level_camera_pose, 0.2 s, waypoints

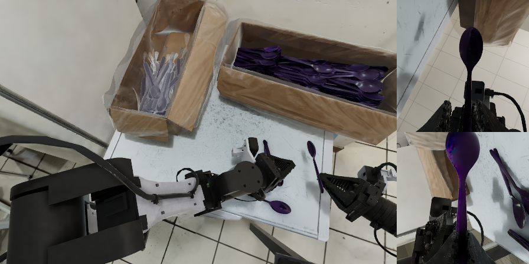R 249 488 48, -70 31 64, 6 92 -38, 8. L 172 492 79, 90 34 29, 22 -90 38, 23. Camera 613, -10 93 34, 99 11 0
R562622262430531564506592462008 L543623270590534529522410538023

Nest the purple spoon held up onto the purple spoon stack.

R560620262429525566497592462000 L543621270590530532517409537022
